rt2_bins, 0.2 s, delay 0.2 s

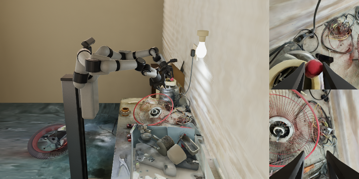R 497 -120 251, 41 40 -82, 91 -10 41, 34. L 565 218 224, 53 -52 -67, -50 -83 25, 27. Camera 475 -1756 837, -9 94 -34, 100 10 0

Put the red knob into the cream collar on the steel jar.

0 128 128 128 128 128 128 158 126 132 124 128 128 128 208
